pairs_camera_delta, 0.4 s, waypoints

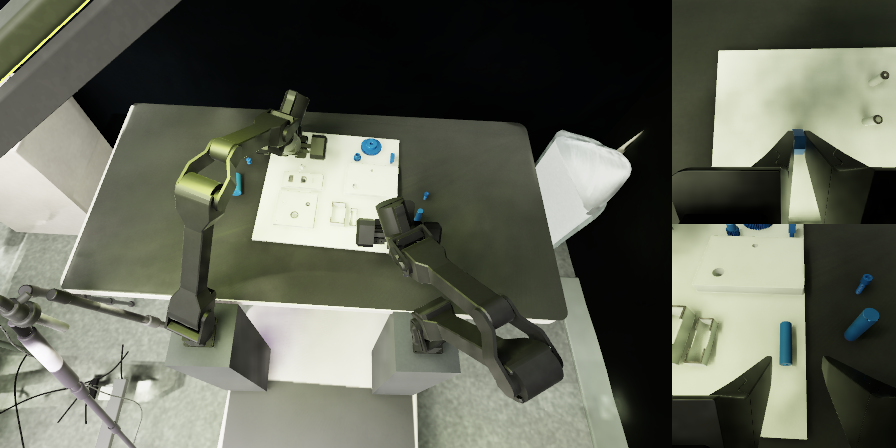R 140 5 941, 3 -27 96, 100 5 -1, 37. L -113 -205 1079, 6 -2 100, 99 11 -5, 6. Camera 887, 1 -47 -88

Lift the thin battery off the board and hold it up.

R: position x=-7 y=+14 z=+8 rotation rx=+0.9 ry=-0.4 rz=+0.5 grip=+1 | L: position x=+0 y=+0 z=+0 rotation rx=+0.0 ry=+0.1 rz=+0.0 grip=-6
